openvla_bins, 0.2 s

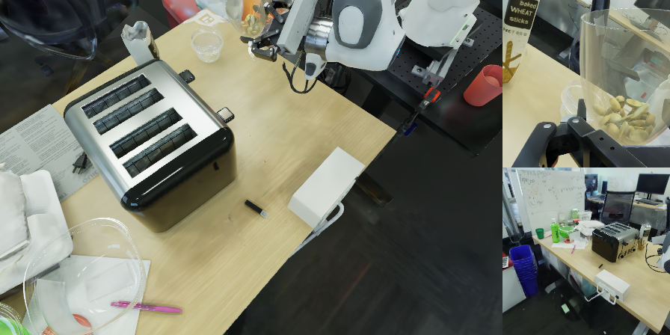R -4 -347 701, -83 -37 42, 39 -92 -4, 74. Camera 632, 1 -46 -89

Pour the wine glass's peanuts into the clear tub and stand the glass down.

124 99 144 146 138 126 187
